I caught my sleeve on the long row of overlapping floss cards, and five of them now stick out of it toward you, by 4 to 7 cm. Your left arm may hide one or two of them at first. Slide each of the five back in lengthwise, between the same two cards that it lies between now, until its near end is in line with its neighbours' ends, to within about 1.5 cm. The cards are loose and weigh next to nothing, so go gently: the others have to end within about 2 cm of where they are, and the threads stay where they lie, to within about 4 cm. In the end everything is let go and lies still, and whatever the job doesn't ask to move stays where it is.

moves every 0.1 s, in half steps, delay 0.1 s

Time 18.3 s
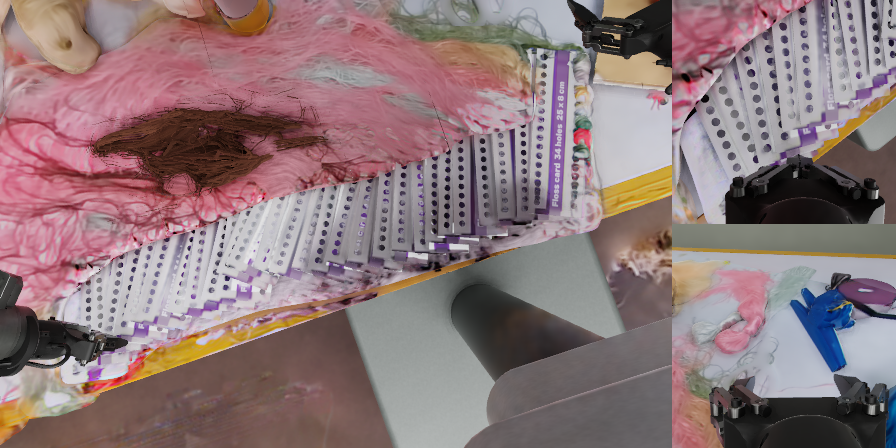C584 R564677333465558573589497545090e627627192 L402702216528594480592468479000e411553205

L554470555503504514500
L574478576502504518500
L594488594504504517500
L596494602504506519500
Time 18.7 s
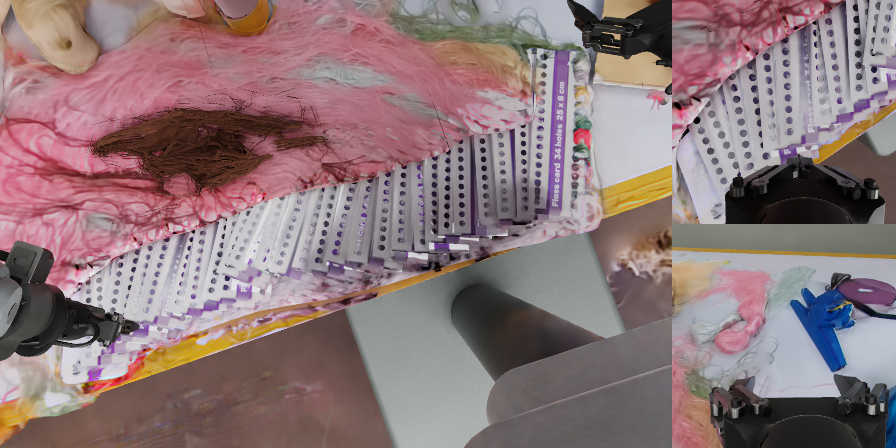C584 R564677333465558573589497545090e627627192 L411697226515597480596480478000e412547203

L599502598503506520500e511502582
L601508595501506520500e518506608
L584514571501506515500
L569516555499506513500
